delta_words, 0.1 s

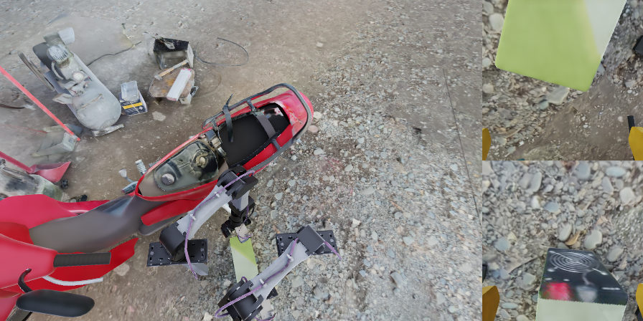R 53 1232 18, 3 98 -20, -93 -4 -36, 93. L -59 1219 323, -6 98 -19, -84 -15 -52, 93. Camera 1467, -2 85 52, 100 3 0

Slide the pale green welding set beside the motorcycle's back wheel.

R right 20 down 10 away 10 tipaway 2 ccw 7 tipright 3 L left 22 down 13 near 17 tipnear 6 cw 3 tipleft 4
